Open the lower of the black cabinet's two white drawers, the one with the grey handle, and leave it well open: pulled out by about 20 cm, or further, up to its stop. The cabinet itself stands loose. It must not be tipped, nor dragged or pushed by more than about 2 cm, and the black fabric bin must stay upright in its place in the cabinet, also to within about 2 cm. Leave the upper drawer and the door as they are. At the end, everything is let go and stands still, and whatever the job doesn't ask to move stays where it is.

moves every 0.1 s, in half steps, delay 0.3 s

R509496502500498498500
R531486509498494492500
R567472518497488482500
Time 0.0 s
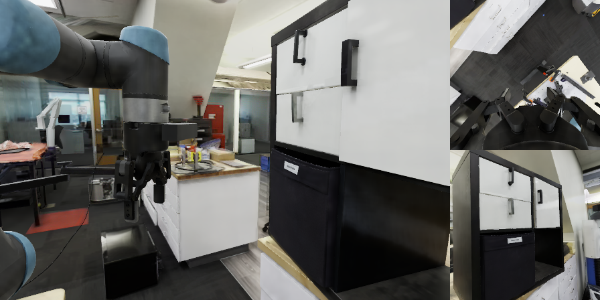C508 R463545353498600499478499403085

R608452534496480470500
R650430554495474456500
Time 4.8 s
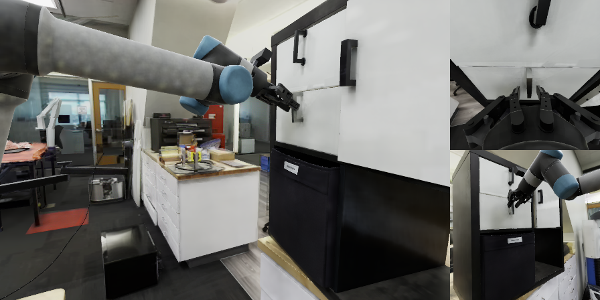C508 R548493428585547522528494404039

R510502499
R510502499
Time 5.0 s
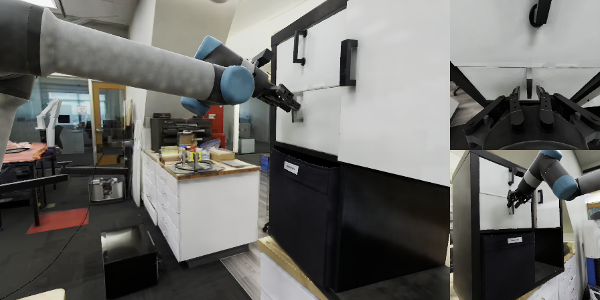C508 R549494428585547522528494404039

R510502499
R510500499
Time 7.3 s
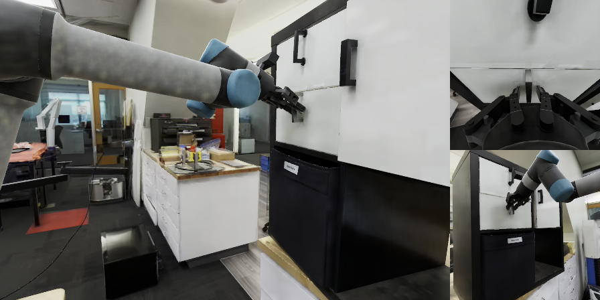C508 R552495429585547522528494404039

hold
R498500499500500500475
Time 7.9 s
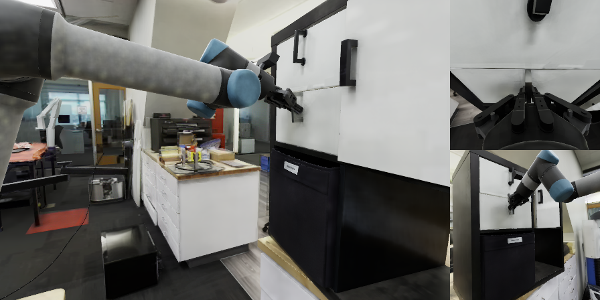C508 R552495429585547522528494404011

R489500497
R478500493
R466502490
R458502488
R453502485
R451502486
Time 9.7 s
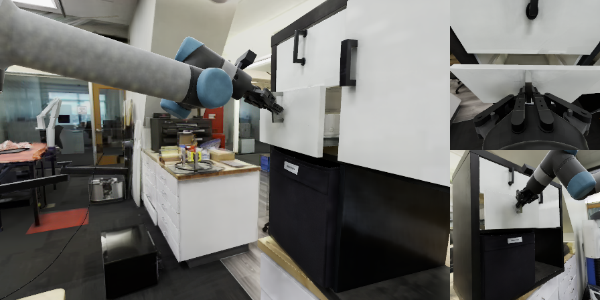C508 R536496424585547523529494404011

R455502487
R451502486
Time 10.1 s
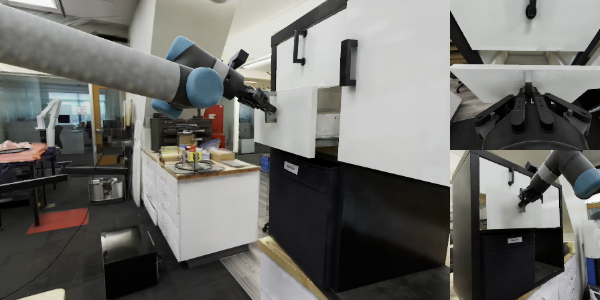C508 R531496422585547523529494404011

R448502484
R457502486
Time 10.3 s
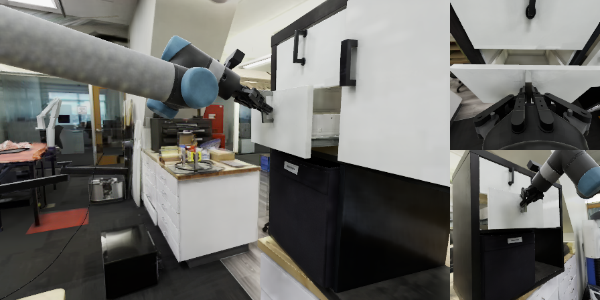C508 R528496422585547523529494404011

R457502486
R457502486
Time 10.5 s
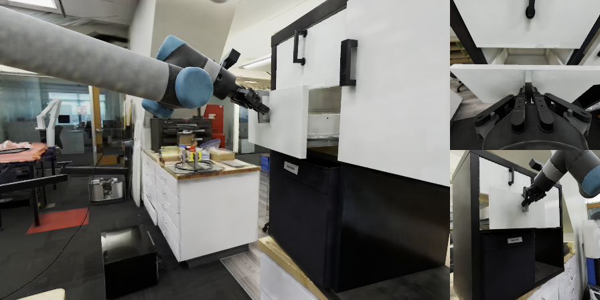C508 R525496421585547523529494404011

R455502487
R453502485
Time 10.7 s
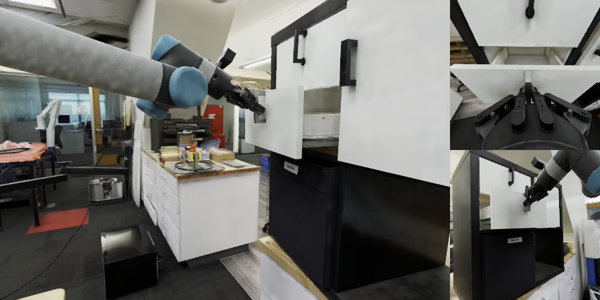C508 R523496420585547523529494404011

R451502486
R448502484
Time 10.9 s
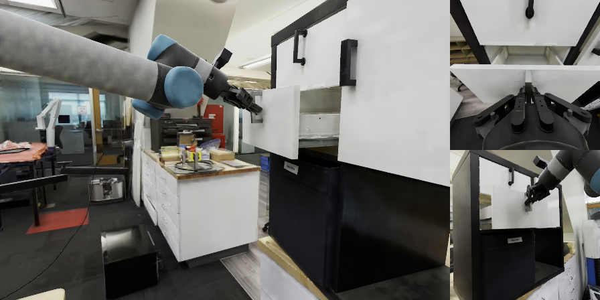C508 R520496419585547523529494404011

R448502484
R457502486
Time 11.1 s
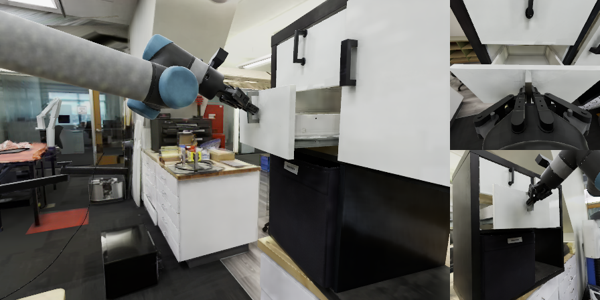C508 R518496419585547523529494404011

R457502486
R457502486
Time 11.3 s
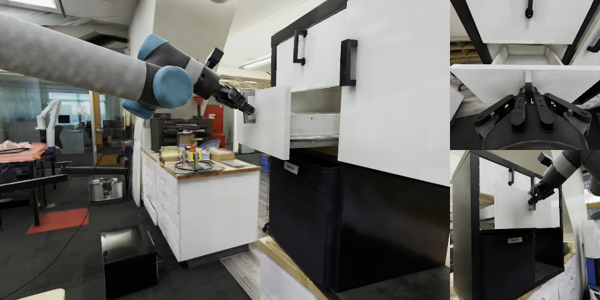C508 R515496418585547523529494404011

R453502487
R451502486
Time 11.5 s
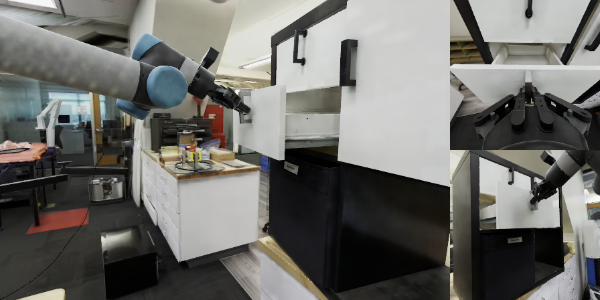C508 R512496417585547523529495404011

R450502484
R448502484
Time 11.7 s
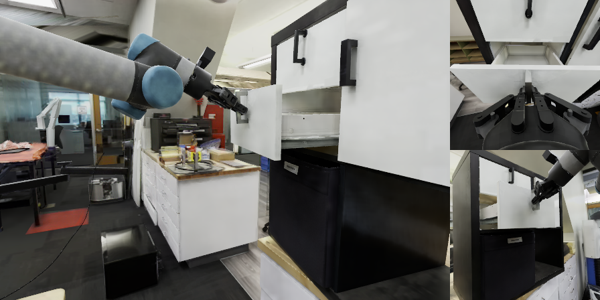C508 R510496416585547523529495404011

R448502484
R457502486
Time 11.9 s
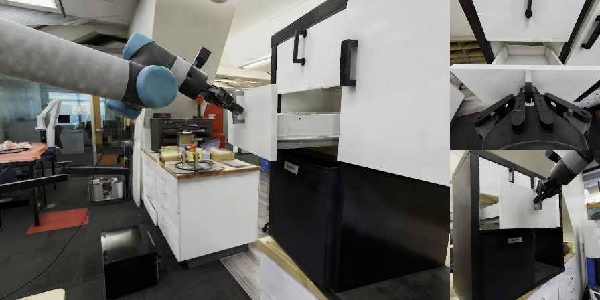C508 R507496416585547523529494404011

R460494488500500500540
R464486489500500500540
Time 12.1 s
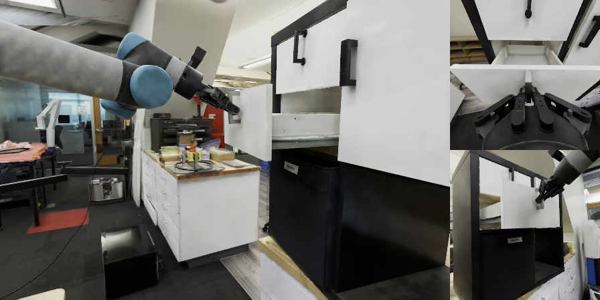C508 R504497415585547523529494404011

R464476489500500500540
R464468489500500500540
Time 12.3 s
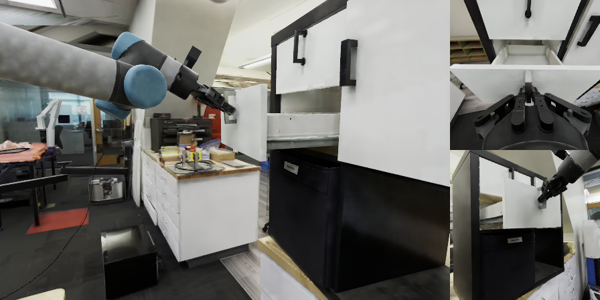C508 R502497414585547523529494404011

R462466489500500500540
R462464489500500500540
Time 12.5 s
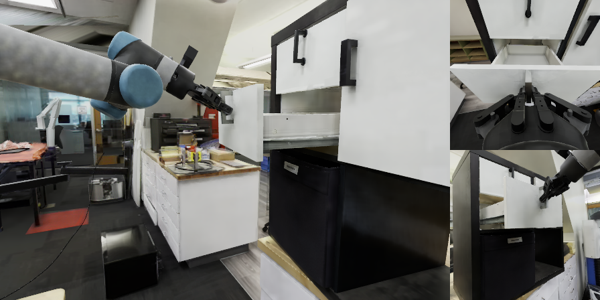C508 R500496413585547523529494404017

R469470491500500500534
R469468491500500500533
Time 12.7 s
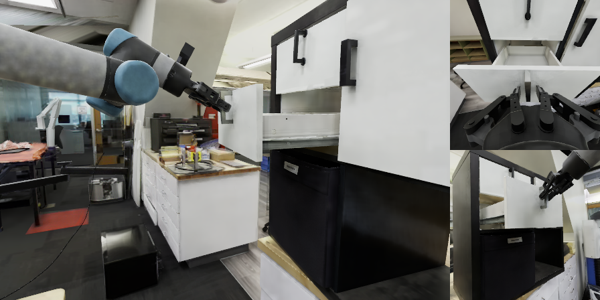C508 R498495413585547523529494404044

R469468493500500500522
R469464491500500500509
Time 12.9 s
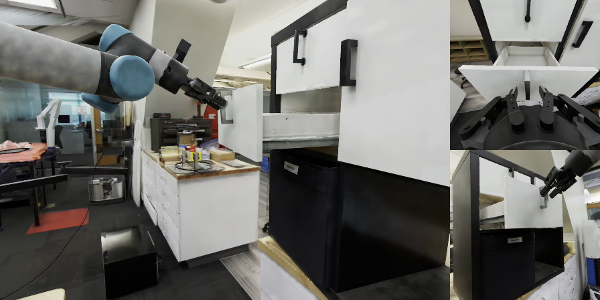C508 R496493412585547523529494404057

R467462492
R465460491
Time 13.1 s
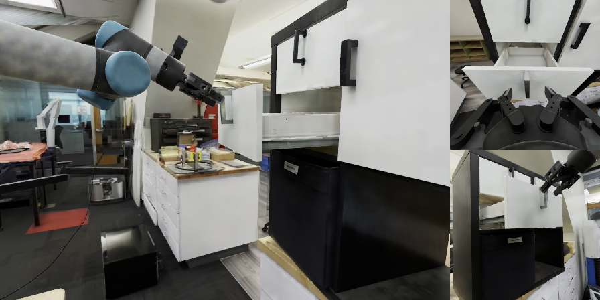C508 R494491412585547523529494404080

R465460491
R469466491
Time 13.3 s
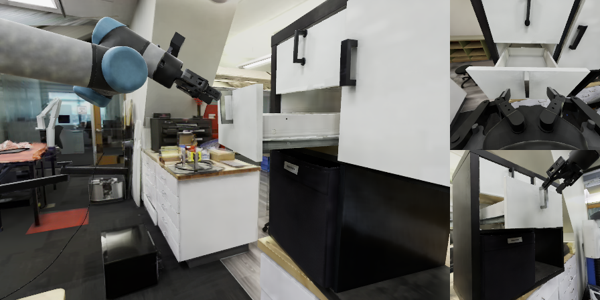C508 R493490411585548523529494404085

R478474495
R485482498
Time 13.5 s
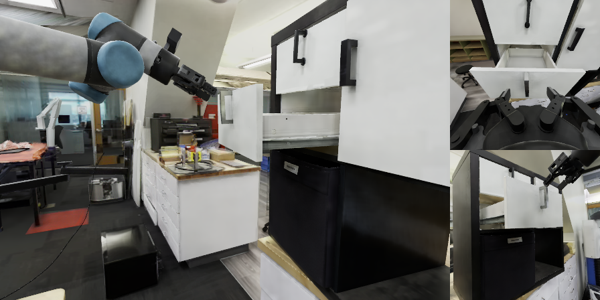C508 R491488410585548522529494404085

R489488499
R494492500
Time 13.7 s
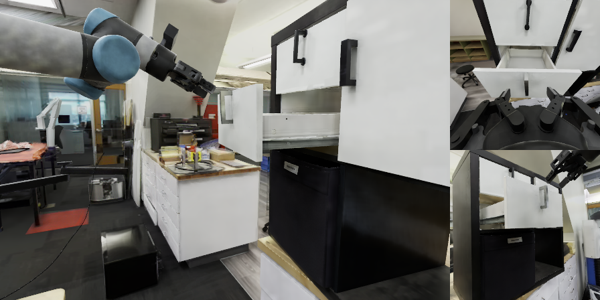C508 R489486410585548522529494404085

R494494500
R496494501
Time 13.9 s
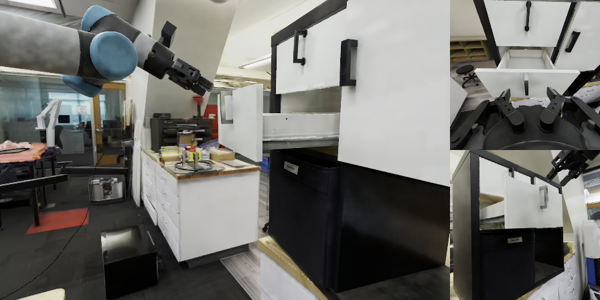C508 R488485410585548522529494404085

R498496500
hold
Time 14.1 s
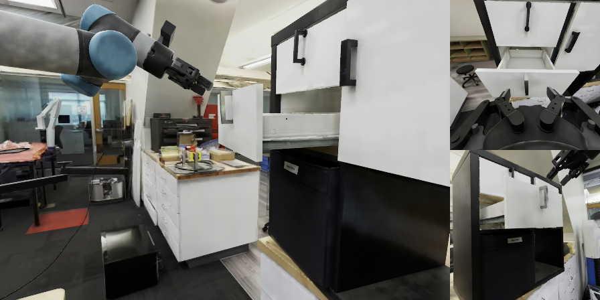C508 R488484410585548522529494404085

hold
hold
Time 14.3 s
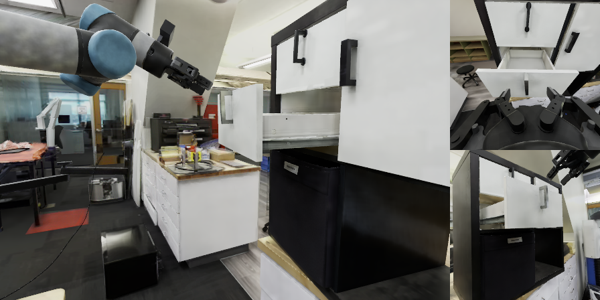C508 R487484410585548523529494404085

hold
hold
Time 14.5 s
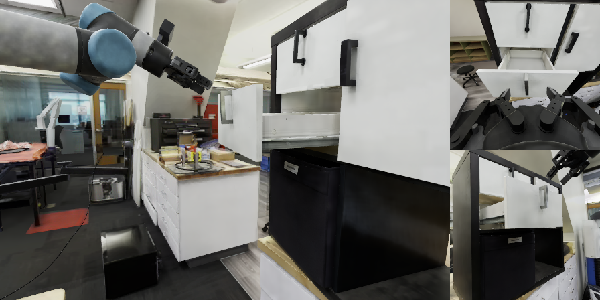C508 R487484410585547523529494404085

hold
hold
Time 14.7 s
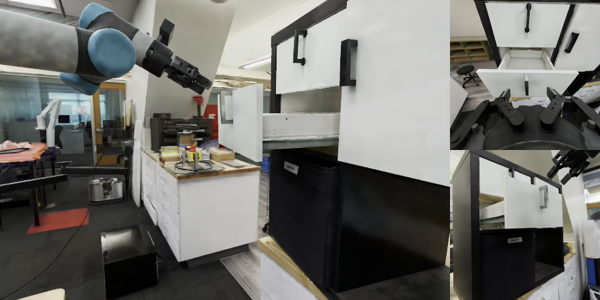C508 R487484410585547523529494404085

hold
hold
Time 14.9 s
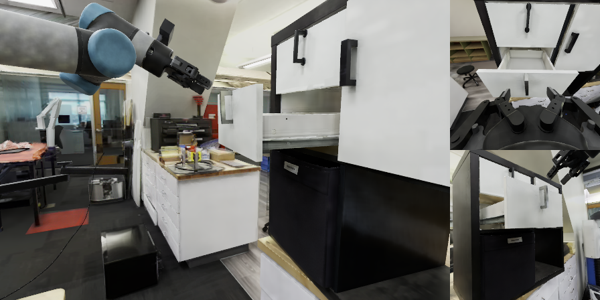C508 R487484410585547523529494404085

hold
hold
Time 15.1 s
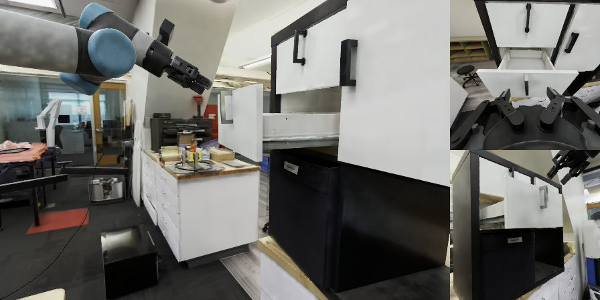C508 R487484410585547523529494404085

hold
hold
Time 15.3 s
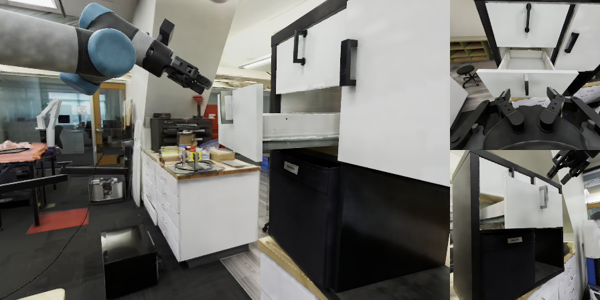C508 R487484410585547523529494404085

hold
hold
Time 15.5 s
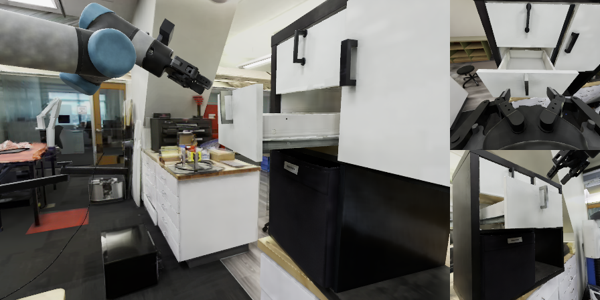C508 R487484410585547523529494404085

done
